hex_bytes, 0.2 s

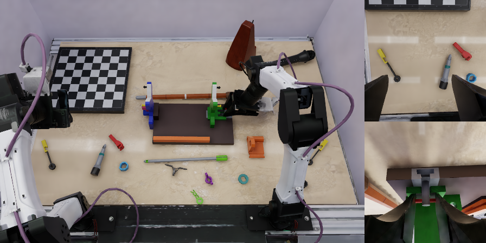R 156 921 538, -29 96 -3, -2 -4 -100, 27. L -377 726 407, 0 77 64, 100 0 0, 86. Camera 957, -1 88 48, 100 1 0

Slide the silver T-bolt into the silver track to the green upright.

7DC7FA7FD8067AB822D4180080080080080080000D
